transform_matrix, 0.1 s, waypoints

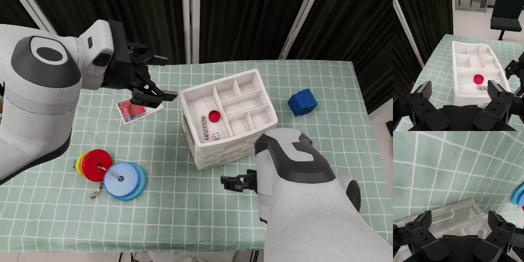R 350 -130 94, 26 52 -81, -38 83 41, 85. L 501 59 324, 29 -77 -57, -94 -35 0, 85. Camera 168 -31 847, 38 3 -93, 9 -100 1
right matrix: -0.888 -0.377 0.264 0.350 -0.200 0.832 0.517 -0.130 -0.415 0.406 -0.814 0.094; gripper: 0.085
left matrix: 0.198 -0.937 0.287 0.501 -0.536 -0.349 -0.769 0.059 0.820 -0.001 -0.572 0.324; gripper: 0.085

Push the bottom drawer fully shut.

done
